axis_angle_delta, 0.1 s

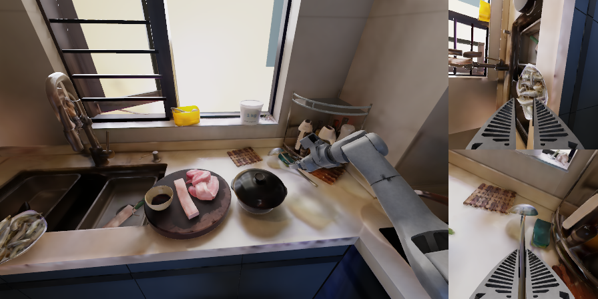R 714 -305 62, 66 21 -72, 49 -85 20, 11. L 247 646 132, 88 10 -46, -44 -14 -89, 33. Base. Camera 46 23 580, 84 -1 -54, 0 -100 1

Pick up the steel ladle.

right position: 0.1 0.0 1.0; gripper: 0.0
left position: 0.0 0.0 0.0; gripper: 3.5
base: 0.0 0.0 0.0
